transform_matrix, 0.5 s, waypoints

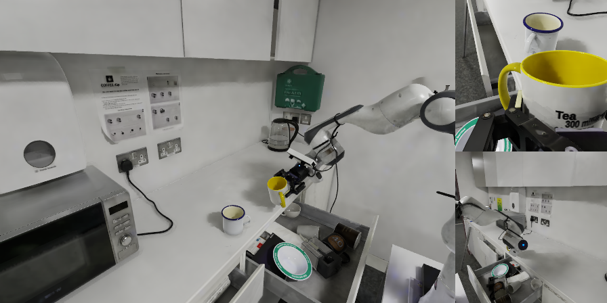R 600 2 105, 35 82 -46, 93 -36 8, 82. Camera 247 775 612, 59 -72 -36, -78 -63 0
matrix: 0.099 0.932 0.350 0.600 0.452 -0.355 0.818 0.002 0.887 0.077 -0.456 0.105; gripper: 0.082

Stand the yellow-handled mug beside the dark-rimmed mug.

matrix: 0.057 0.896 0.439 0.654 0.182 -0.442 0.878 0.043 0.982 0.030 -0.189 0.090; gripper: 0.041
